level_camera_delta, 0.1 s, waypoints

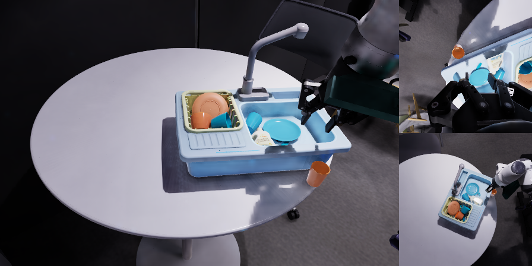R 256 345 444, -9 96 26, -95 -16 26, 49. Camera 502, 2 65 76, 100 -3 0

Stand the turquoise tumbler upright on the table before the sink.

R469504546488509513501
